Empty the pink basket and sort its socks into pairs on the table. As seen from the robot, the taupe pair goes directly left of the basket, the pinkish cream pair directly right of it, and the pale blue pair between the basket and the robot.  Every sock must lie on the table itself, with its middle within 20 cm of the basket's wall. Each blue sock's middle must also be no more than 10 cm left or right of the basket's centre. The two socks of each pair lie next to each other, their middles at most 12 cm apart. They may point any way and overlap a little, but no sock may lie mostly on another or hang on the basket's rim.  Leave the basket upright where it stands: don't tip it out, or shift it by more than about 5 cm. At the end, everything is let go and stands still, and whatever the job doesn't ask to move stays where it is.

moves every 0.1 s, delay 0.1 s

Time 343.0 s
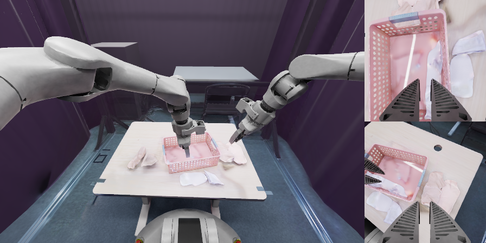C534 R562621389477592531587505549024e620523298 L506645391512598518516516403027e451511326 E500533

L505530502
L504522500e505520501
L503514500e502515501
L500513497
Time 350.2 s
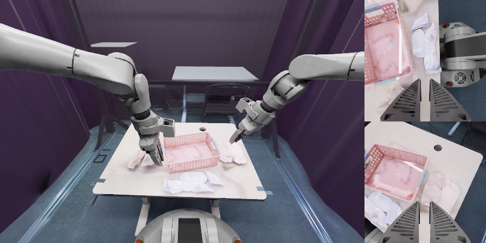C534 R562621390477592531587505549025e620523298 L477623359515599505496506400021e410493309 E500533

hold
hold
hold
hold
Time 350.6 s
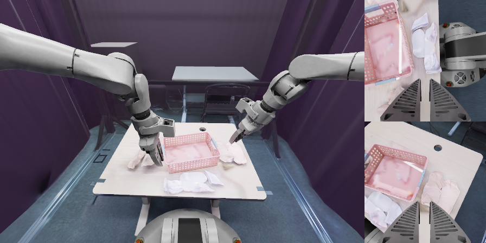C534 R562621390477592531587505549025e620523298 L477623359515599505496506400021e410493309 E500533

done
